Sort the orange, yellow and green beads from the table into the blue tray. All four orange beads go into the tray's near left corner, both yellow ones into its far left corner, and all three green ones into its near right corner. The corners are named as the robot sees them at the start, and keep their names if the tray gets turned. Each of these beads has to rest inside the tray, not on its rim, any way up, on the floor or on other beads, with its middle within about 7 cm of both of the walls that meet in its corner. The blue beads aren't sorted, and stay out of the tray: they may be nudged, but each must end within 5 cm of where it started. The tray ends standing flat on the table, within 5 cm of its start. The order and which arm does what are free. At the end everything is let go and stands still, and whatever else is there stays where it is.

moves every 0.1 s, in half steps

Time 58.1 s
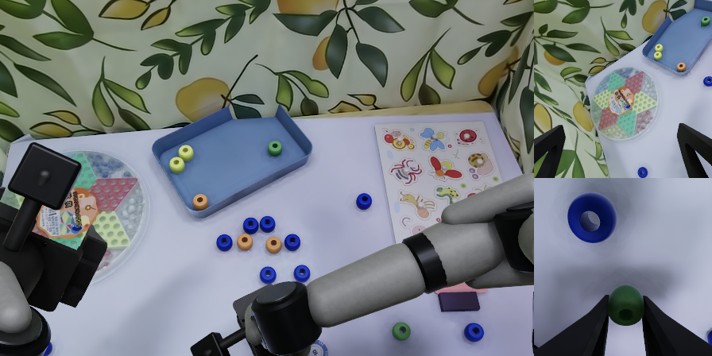C558 R500704301500600500454500589026e571619309 L444618312492560580587543476089e429581194

R504416533504502499490
R510418566508504497490
R516448581509504495490
R513476576506502497490
R511492572504502497490
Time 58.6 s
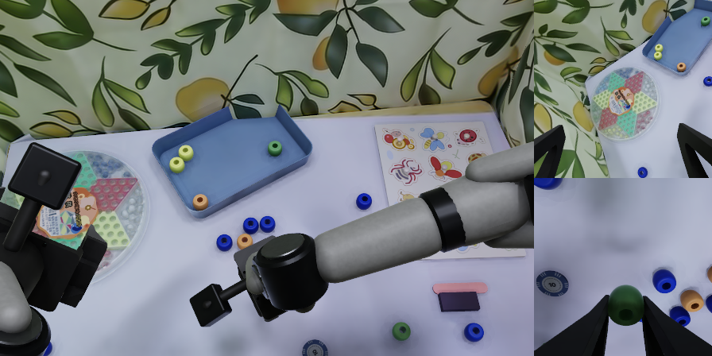C558 R501690315501600506455495589026e573606311 L444618312492560580587543476089e429581194

R510494548
R505492553504502499490
R506496561504502499490
R510496582508504497490e494472503
R505496553e494478503
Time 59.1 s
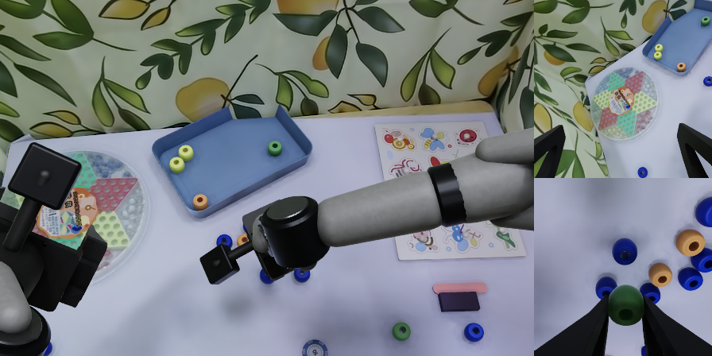C558 R505690332504599511457492590026e573601312 L444618312492560580587543476089e429581194

R502496549502502498490
R497496558504500501490
R504494577506502499490
R502494551
R500494548504500501490
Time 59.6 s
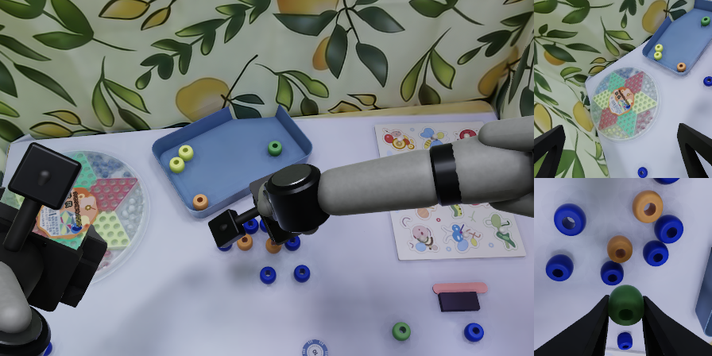C558 R507690345505599515459488590026e572599312 L444618312492560580587543476089e429581194

R497496558504500501490
R504494577506502499490
R500496548
R496496544502500498490
R497496558504500499490
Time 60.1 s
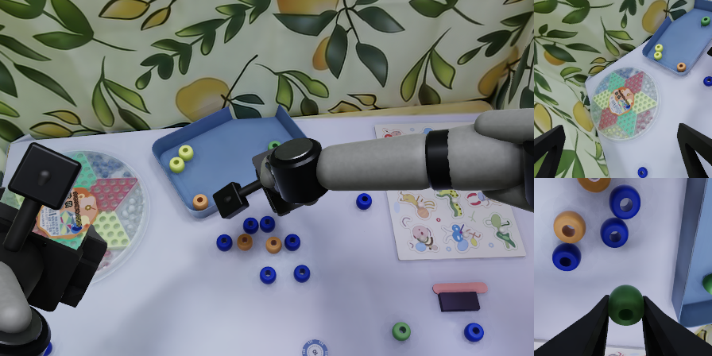C558 R508691360506598520459484590026e570599313 L444618312492560580587543476089e429581194

R500494577506502501490
R500496546
R499500542502500500490
R497500554504500499490
R503498573
